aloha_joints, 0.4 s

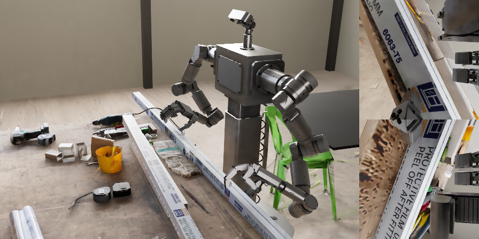R joints -80 57 -26 -79 -118 115 104, 258 -341 57, 71 8 -70, -70 20 -69, 71, tips -59 -53 145, -79 -133 144, -55 -153 142, -6 -90 63. L joints -51 -96 -141 78 -148 -110 -29, 250 439 53, 63 -3 -77, 77 7 63, 72, tips -58 71 137, -71 149 128, -50 178 130, -11 105 32. Camera 943 1678 861, -32 -88 -34, -94 34 0
[-0.892, -1.671, -2.459, 1.359, -2.577, -1.914, -0.506, 0.56, -0.058, 0.071, 0.137, -0.071, 0.149, 0.128, -0.050, 0.178, 0.130, -0.011, 0.105, 0.032, -1.402, 0.999, -0.447, -1.375, -2.061, 2.013, 1.815, 0.57, -0.059, -0.053, 0.145, -0.079, -0.133, 0.144, -0.055, -0.153, 0.142, -0.006, -0.090, 0.063]

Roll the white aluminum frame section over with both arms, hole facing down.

[-0.884, -1.702, -2.510, 1.393, -2.554, -1.915, -0.557, 0.57, -0.058, 0.071, 0.137, -0.071, 0.149, 0.128, -0.050, 0.178, 0.130, -0.011, 0.105, 0.032, -1.434, 0.962, -0.407, -1.420, -2.088, 1.974, 1.818, 0.59, -0.059, -0.053, 0.145, -0.079, -0.133, 0.144, -0.055, -0.153, 0.142, -0.006, -0.090, 0.063]
